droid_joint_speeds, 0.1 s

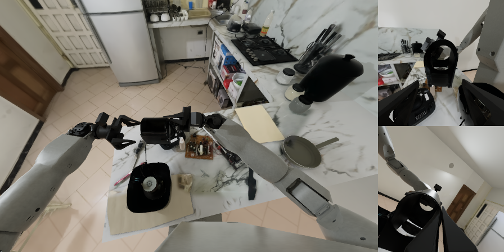R joints -28 -25 49 99 -27 29 43, 465 154 344, -16 93 33, 84 -5 55, 4. L joints -8 58 -2 -101 57 -5 80, 436 287 284, 0 -100 1, -100 0 -1, 89. Torso joints -39. Base. Head 0 56. Camera 161 62 734, 56 1 -83, 1 -100 0

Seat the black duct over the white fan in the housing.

[-0.02, 0.01, -0.01, 0.00, -0.01, 0.02, 0.00, 1.00, 0.00, 0.00, 0.00, 0.00, 0.00, 0.00, 0.00, 0.01, 0.000, 0.000, 0.000, 0.00, 0.00, 0.00]
